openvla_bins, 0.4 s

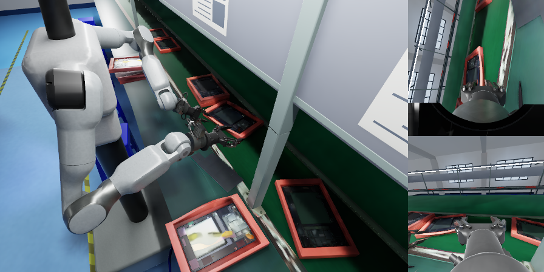R 148 -13 954, 80 -17 58, 55 59 -59, 89. L 31 -100 1255, 79 27 55, -46 85 25, 31. Camera 852, 0 -72 -69

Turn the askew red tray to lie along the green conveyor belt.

128 128 128 128 128 128 255 131 135 122 127 129 126 89
